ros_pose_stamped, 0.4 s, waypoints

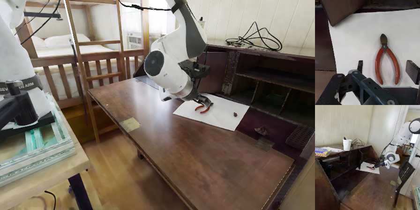R 577 -335 46, 78 3 -62, 1 -100 -3, 75. Camera 41 -679 354, 57 67 -47, 76 -65 0
pose: {position: {x: 0.5773, y: -0.3352, z: 0.0460}, orientation: {x: -0.900, y: 0.000, z: -0.436, w: 0.016}}
gripper: {position: 0.0750}

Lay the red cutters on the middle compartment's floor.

pose: {position: {x: 0.5878, y: -0.3412, z: 0.0402}, orientation: {x: -0.898, y: -0.005, z: -0.439, w: 0.003}}
gripper: {position: 0.0743}
